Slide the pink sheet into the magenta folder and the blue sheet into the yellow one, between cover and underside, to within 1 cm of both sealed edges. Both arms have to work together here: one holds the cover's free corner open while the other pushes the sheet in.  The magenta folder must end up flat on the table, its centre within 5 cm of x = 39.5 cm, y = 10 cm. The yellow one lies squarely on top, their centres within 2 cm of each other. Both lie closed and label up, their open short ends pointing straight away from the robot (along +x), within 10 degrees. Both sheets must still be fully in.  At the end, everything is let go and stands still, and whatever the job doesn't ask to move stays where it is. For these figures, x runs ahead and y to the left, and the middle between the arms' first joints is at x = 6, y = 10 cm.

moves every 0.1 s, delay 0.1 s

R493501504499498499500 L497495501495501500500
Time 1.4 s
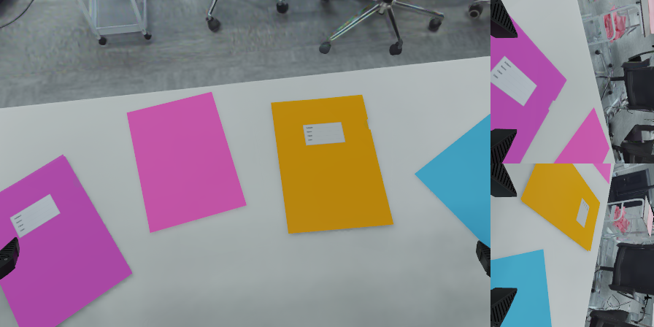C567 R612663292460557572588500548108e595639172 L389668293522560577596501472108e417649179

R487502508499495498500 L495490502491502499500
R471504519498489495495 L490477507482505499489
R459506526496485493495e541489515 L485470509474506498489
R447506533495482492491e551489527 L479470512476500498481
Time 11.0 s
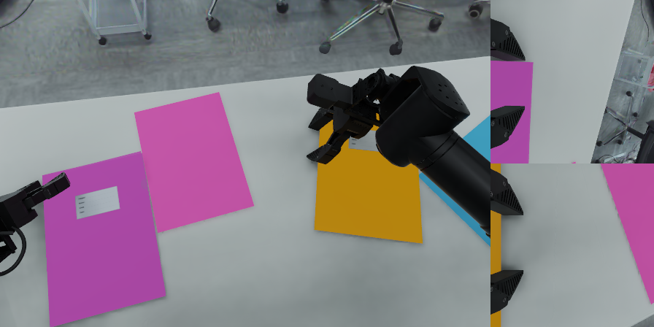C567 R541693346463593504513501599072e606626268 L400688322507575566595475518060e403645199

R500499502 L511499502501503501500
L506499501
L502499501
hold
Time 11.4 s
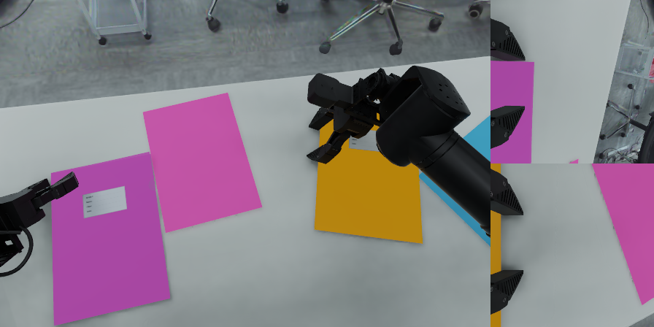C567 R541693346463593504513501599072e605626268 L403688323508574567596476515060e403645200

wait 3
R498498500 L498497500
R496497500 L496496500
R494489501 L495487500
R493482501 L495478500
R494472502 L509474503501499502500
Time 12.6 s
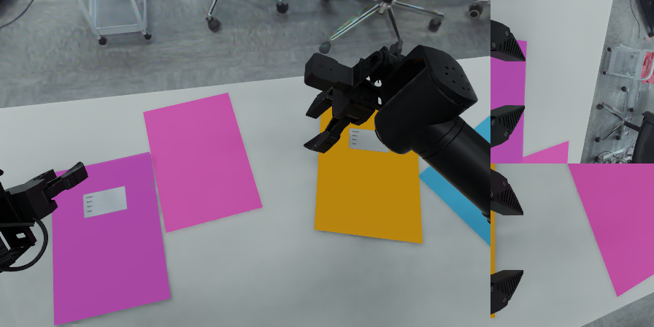C567 R538678346462593504513501599072e605622271 L417678325500574567597482519055e411650205

R501497501 L575495508503500504493
R502500500 L573496507503499504491
R502501500 L573495508502499504493
R502501499 L575496507502499504491
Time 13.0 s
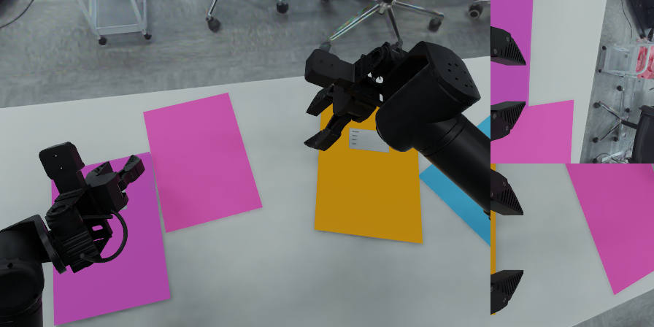C567 R538677347462593504513501599072e605621272 L442677328494572569597488522047e424657210

L574495508503499505494
L575496506502500504491e536505519
L574497507502500504493e535501522
L570500507502499505492
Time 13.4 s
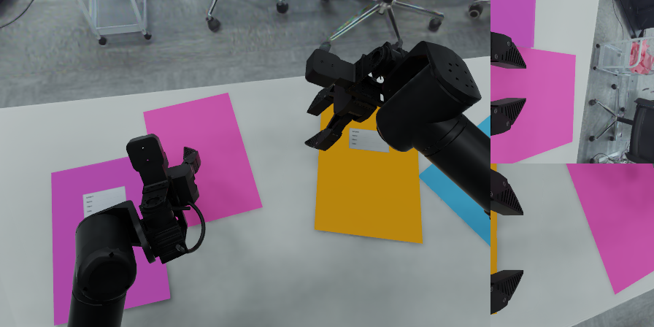C567 R538677347463593504513500599072e605621271 L470675333486569571597495525038e441661218

L569502505501499504494
L555509503500500503495
L543516503e512496513
L530521503e501497511
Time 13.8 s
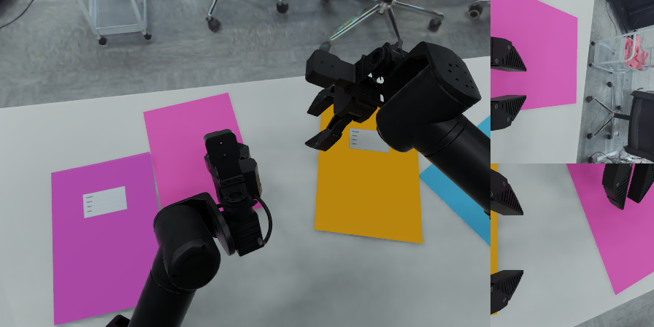C567 R538678347463593504513501599072e605621271 L496678336481567572596499527031e455660225

L523521502
L515517501
L511511500
L504505501e494498507
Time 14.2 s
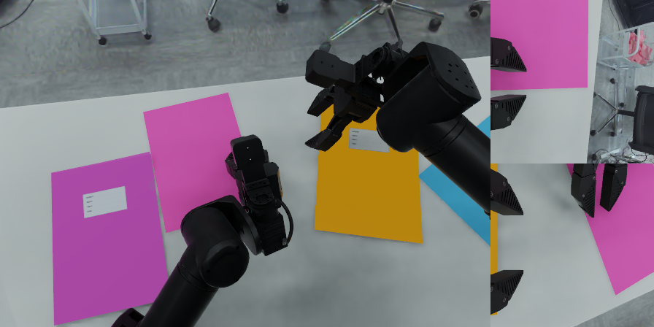C567 R538678347463593504513501599072e605621271 L502684337481567571597500526031e456659227

L502502501e492498507
L498501501
hold
hold
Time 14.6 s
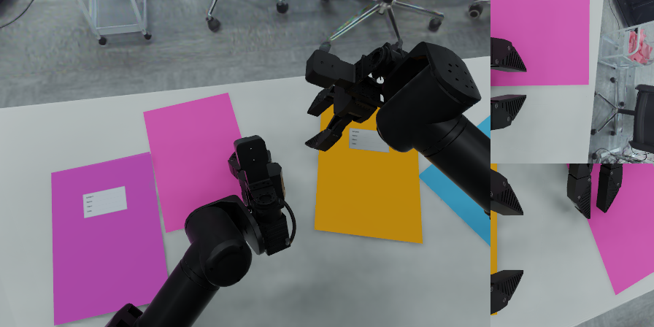C567 R538678347463593504513501599072e605621271 L503685337481567572597499526031e455659229

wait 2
L499503500
L500504500
L500506500
L500505500e490498506
